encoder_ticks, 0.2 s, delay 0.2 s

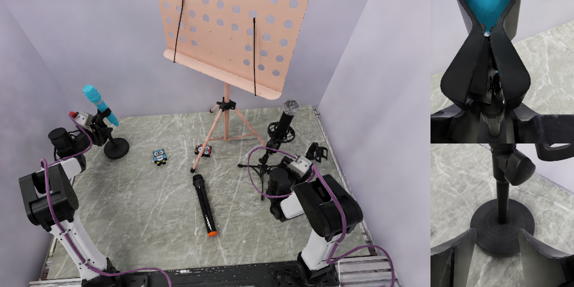R joints 16 103 23 66 59 14, 360 -351 86, 71 -70 -12, -70 -71 -4, 50. L joints 21 125 78 37 49 8, 569 395 143, 88 -47 -11, -47 -88 0, 24. Camera -84 -25 924, 57 -2 -82, -6 -100 -2
2226,3223,2305,2802,2725,2210,50,2293,3466,2931,2466,2611,2145,24

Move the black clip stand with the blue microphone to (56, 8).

2190,3252,2346,2788,2732,2220,50,2293,3467,2933,2462,2611,2147,58
